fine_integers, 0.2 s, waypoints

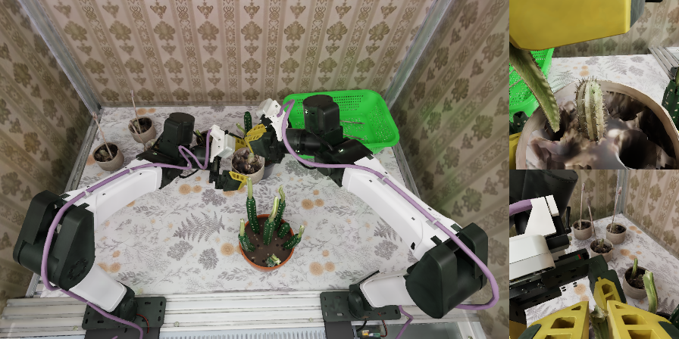R 335 -23 308, 38 87 -33, 91 -40 -1, 10. L 309 -11 234, -1 -97 -24, -100 1 -1, 83. Camera -91 -12 840, 54 -3 -84, -3 -100 2
33499,-2328,30795,-18009,-11609,-12645,1046,30897,-1138,23426,13725,-14014,10815,8305

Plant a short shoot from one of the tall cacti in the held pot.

33474,-2197,30671,-17948,-11591,-12540,608,30874,-1166,23400,13770,-13989,10818,7218
